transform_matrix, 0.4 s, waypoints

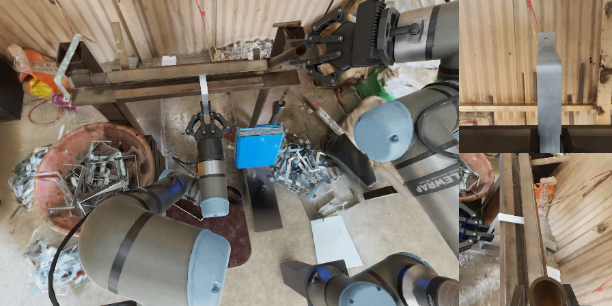R 559 -197 914, 48 64 -60, 83 -10 56, 32. L 599 2 682, 100 -3 9, 3 100 1, 18. Camera 228 23 1286, 33 -11 -94, -16 -99 6
right matrix: -0.297 0.826 0.479 0.559 0.764 -0.095 0.638 -0.197 0.573 0.555 -0.603 0.914; gripper: 0.032
left matrix: 0.091 0.029 0.995 0.599 0.009 1.000 -0.030 0.002 -0.996 0.011 0.091 0.682; gripper: 0.018

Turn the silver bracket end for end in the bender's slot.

right matrix: -0.358 0.764 0.537 0.542 0.765 -0.090 0.638 -0.195 0.536 0.639 -0.552 0.901
left matrix: 0.089 0.030 0.996 0.599 0.009 0.999 -0.031 0.002 -0.996 0.012 0.089 0.682; gripper: 0.000
